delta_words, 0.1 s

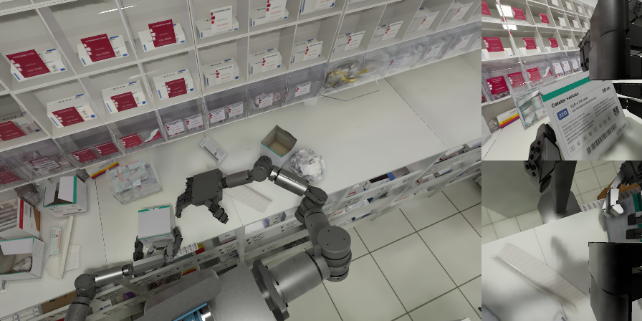R -121 1142 472, 34 93 -13, 67 -34 -67, 162, tips -101 2 163, -212 -170 119, -192 -197 120, -51 -80 42, -35 -101 41. L -374 1225 391, -27 -4 96, 90 -36 24, 114, tips -104 20 158, -174 157 132, -142 170 142, -47 84 41, -29 104 40. Camera 1305, 0 85 53, 100 0 0

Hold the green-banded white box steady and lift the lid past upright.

R left 2 down 3 near 1 tipaway 0 close 1t500500500i500500500r500500500l500500500 L right 1 down 2 tipnear 1 ccw 1 close 9t500500500i500500500m500500500r500500500l500500500
